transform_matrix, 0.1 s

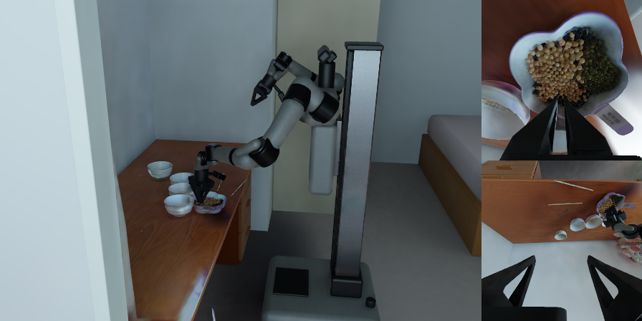R 279 -246 374, 57 6 -82, -1 100 7, 89. L 460 82 40, 5 5 -100, -70 71 0, 12. Camera 76 1790 845, 12 -93 -34, -99 -13 0
right matrix: -0.822 -0.013 0.570 0.279 0.028 0.998 0.064 -0.246 -0.569 0.069 -0.819 0.374; gripper: 0.089
left matrix: -0.708 -0.705 0.054 0.460 -0.703 0.710 0.050 0.082 -0.074 -0.003 -0.997 0.040; gripper: 0.012

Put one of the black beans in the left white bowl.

left matrix: -0.708 -0.704 0.050 0.460 -0.702 0.710 0.054 0.083 -0.074 0.003 -0.997 0.034
